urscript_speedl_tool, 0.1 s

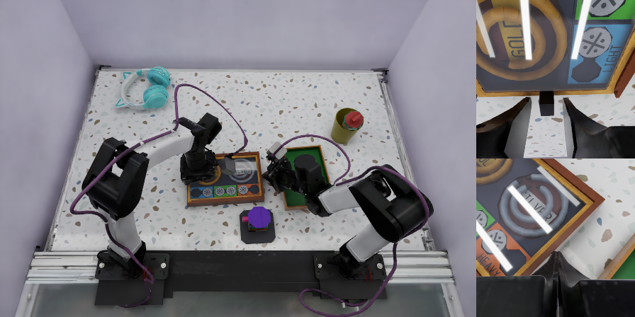R 99 931 449, -69 44 58, 65 2 76, 0. L -141 924 436, 2 100 -2, 7 -2 -100, 35. Camera 964, 1 88 48, 100 -1 0

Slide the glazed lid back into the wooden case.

speedl(in_tool([0.000, 0.000, 0.000, 0.00, 0.00, 0.00]), a=5) # right
rq_move(255) # right
speedl(in_tool([-0.004, 0.003, -0.001, -0.02, -0.01, -0.01]), a=5) # left
rq_move(148) # left
